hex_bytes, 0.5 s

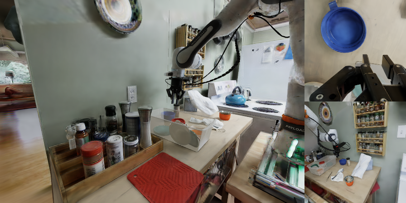R 152 178 818, -6 100 0, 81 5 -59, 28. Camera 326, 0 20 98, 100 1 0

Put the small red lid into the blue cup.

51B9F77E27C5826C40AF9
